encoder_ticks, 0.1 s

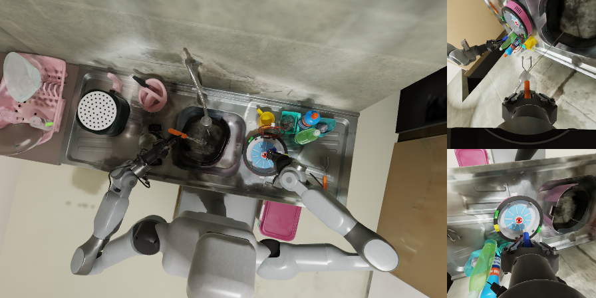R joints 78 25 -117 131 -18 13 -52, 407 -188 187, 37 17 -91, 11 97 22, 20. L joints 114 -44 -67 -132 91 -21 -23, 381 225 304, 76 -65 -7, 45 60 -66, 18. Camera 263 3 1490, 8 2 -100, 20 -98 0
2940,2330,719,3534,1842,2201,1461,20,3343,1543,1282,547,3080,1814,1788,18

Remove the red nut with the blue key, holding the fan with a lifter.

2917,2442,760,3575,1818,2166,1392,0,3231,1635,1466,583,3229,1931,1730,0
